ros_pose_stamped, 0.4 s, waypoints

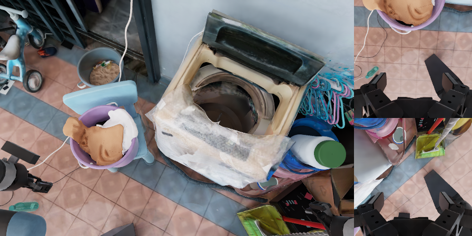R 313 -401 930, -1 3 -100, -85 -53 -1, 85. L 288 470 934, -1 1 -100, -24 -97 -1, 85. Camera 326 27 1666, 32 6 -95, 18 -98 0
right_pose: {position: {x: 0.3133, y: -0.4007, z: 0.9300}, orientation: {x: -0.873, y: 0.487, z: 0.012, w: 0.010}}
right_gripper: {position: 0.0849}
left_pose: {position: {x: 0.2882, y: 0.4698, z: 0.9335}, orientation: {x: -0.993, y: 0.118, z: 0.006, w: 0.004}}
left_gripper: {position: 0.0849}

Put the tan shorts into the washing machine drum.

right_pose: {position: {x: 0.3318, y: -0.3940, z: 0.9720}, orientation: {x: -0.873, y: 0.487, z: 0.012, w: 0.010}}
left_pose: {position: {x: 0.3051, y: 0.4812, z: 0.9214}, orientation: {x: -0.994, y: 0.109, z: 0.005, w: -0.014}}
